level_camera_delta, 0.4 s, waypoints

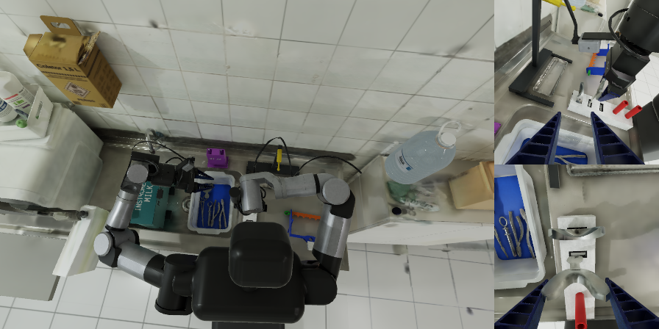R 22 1067 211, 1 100 8, 99 0 -11, 68. L -135 959 298, 92 39 -1, 11 -29 -95, 38. Camera 1326, 1 93 37, 100 -1 0

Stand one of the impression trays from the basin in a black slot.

R502507497500500500459 L500500500500500500501
